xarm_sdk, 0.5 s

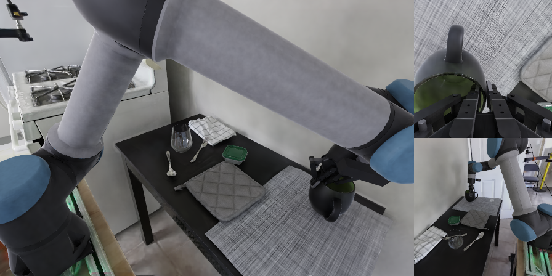R 603 -322 115, 3 29 -96, -62 76 21, 8. Camera 98 -436 509, 55 65 -53, 77 -64 2
arm.set_servo_cartesian([603.1, -321.8, 115.4, 167.8, 11.7, -143.2])
arm.set_gripper_position(77)

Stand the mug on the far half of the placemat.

arm.set_servo_cartesian([603.0, -323.6, 100.3, 167.9, 11.8, -143.3])
arm.set_gripper_position(405)
